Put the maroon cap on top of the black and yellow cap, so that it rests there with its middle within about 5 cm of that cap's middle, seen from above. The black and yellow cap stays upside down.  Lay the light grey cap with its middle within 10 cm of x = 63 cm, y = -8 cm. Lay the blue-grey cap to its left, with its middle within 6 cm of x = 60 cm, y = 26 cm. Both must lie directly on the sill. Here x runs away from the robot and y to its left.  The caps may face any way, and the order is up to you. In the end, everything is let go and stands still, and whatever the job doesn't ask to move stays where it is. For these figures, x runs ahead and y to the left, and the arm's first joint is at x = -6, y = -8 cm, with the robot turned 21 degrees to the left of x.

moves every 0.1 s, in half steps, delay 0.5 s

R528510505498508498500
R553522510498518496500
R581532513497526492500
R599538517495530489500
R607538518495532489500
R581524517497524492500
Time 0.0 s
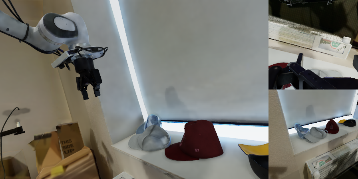C497 R457496385496600500425497566087e389417287

R582522519497524492500
R586520520495526491500
R598524521495530489500
R581518517497524492500
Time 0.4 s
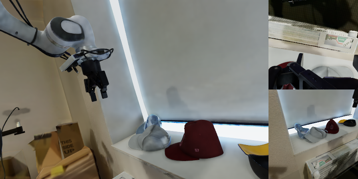C497 R466501386499600500432499573087e391415292

R584522519497526492500
R588524520495528491500
R601526519495530489500
R581520517495524491500
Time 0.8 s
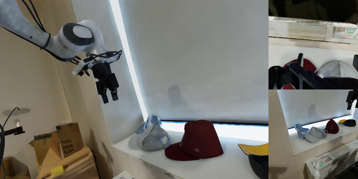C497 R477506387502600499441502581087e396413299

R584522519497524492500
R590524520497528490500
R602526521495530487500
R583520515497524492500
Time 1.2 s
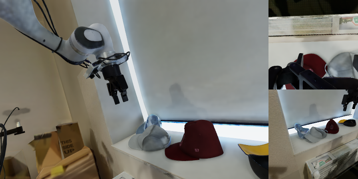C497 R487510389505600497451505587087e402412306

R587524518497524492500
R592526520497528490500
R602528521495530487500
R583522517495524491500
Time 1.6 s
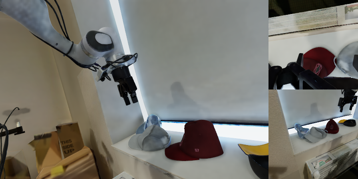C497 R497514391508600495462508592087e409412313

R586526520495524491500
R592526520497526490500
R604528524497530488500
R584522519497524490500
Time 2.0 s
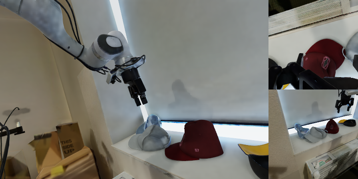C497 R508518392511599492474510596087e417413320

R586524520497524492500
R592526522495526489500
R602528523495530489500
R584522519495524489500
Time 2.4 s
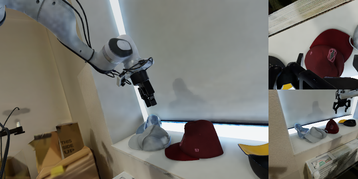C497 R518522394513599489486513598087e424416326

R586526522495524491500
R590528522495526489500
R600528525495530489500
R580522519495524491500
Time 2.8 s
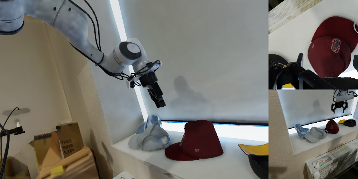C497 R529527396515598487498514599087e432420332

R582524521493524491500
R580524523493524491500
R580520523493526491500
R574518522493524491500
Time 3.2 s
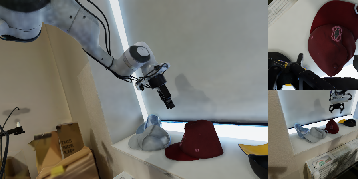C497 R539531399517597484510514598087e439425338

R557512516493518493500
R549508515492514495500
R543506515492514495500
R539502512494512495500
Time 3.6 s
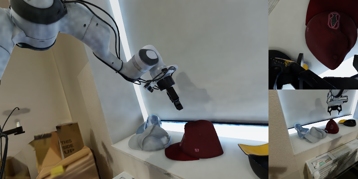C497 R550535401518597482521514597087e446432344

R535502512494512495500
R531502509494510495500
R529502509496510496500
R527502509496510496500
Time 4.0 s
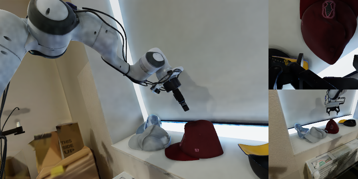C497 R557539403518596479529515594087e452438349

R525502509496510496500
R519500508496508498500
R513498506496508498500
R510496505496506498500
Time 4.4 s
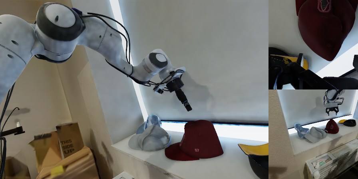C497 R561540404519596477533516593087e454442351

R506494503496506498500
R506492503
R504492500
R504494502
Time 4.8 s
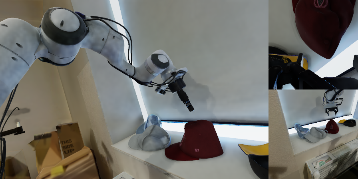C497 R563541405519595477536515592087e456445352

hold
hold
hold
hold
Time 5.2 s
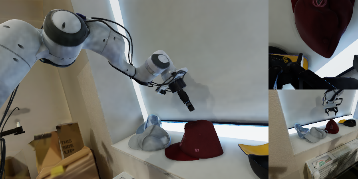C497 R564541405519595476537516591087e456446353

hold
hold
hold
hold
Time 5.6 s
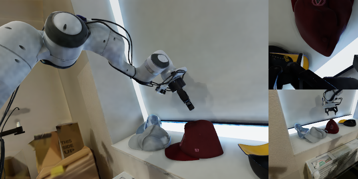C497 R564540406520595474538517591087e456447354

R502520496
R507540493502502502500
R511568487502504502500
R518590484502506500500
R519574490504504498500
R521570492
R519560492
R519556492
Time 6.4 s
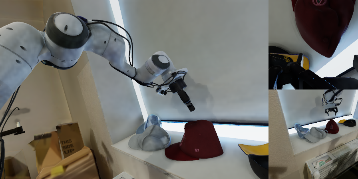C497 R564542405519594473539518590087e457448354

R517556492
R515540496
R510526499
R508512503506502499460
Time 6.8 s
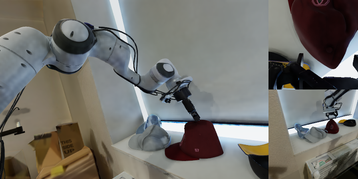C497 R566554402518594472541519589087e459453356

R506502505506502499460
R505500507506500499460
R506502505504500498460
R502506504504500500460
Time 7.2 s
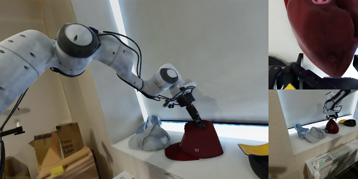C497 R568561400518594472541519589087e461456356

R498510504504500500460
R496512502504500502460
R496512502502500502460
R494512503502500502460
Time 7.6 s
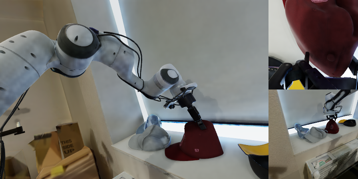C497 R569561400519594472541518589065e461456356

R494512503502500502460
R494512503
R494512503
R494512503
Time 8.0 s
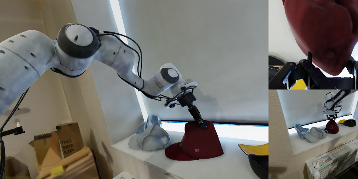C497 R569560400519594473542517589059e462456356

R494512503
R489512491502492502490
R484512478502484502490
R472512459502470502490
R458514439500458502490
R440514425498450504490
R425516417496446504490
R408516421495444506490
